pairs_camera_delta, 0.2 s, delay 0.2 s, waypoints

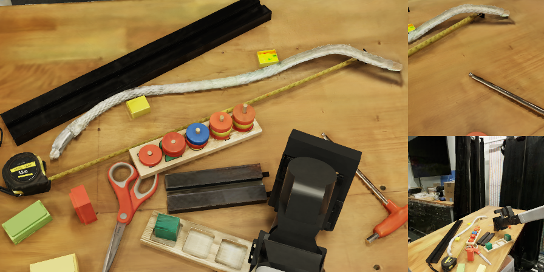R 162 84 847, 34 -43 84, 92 33 -21, 48. Camera 777, 0 -53 -85

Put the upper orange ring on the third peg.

position x=+0 y=+0 z=+0 rotation rx=+0.7 ry=+0.4 rz=+0.2 grip=-23
